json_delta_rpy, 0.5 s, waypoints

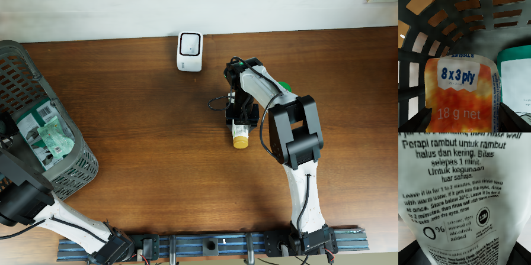R 359 -112 23, -32 2 -95, -6 -100 0, 55. L 345 631 107, 23 43 -87, 55 -80 -25, 52. Camera 21 16 906, 35 1 -94, -3 -100 -2

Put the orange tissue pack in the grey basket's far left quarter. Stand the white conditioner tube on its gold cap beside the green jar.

{"right": {"position": {"x": 0.5, "y": -0.5, "z": 0.3}, "rotation": {"roll": -0.2, "pitch": 0.1, "yaw": -0.3}, "grip": 0.15}, "left": {"position": {"x": -9.2, "y": 1.1, "z": -45.8}, "rotation": {"roll": -1.1, "pitch": 3.1, "yaw": 0.4}, "grip": 0.12}}
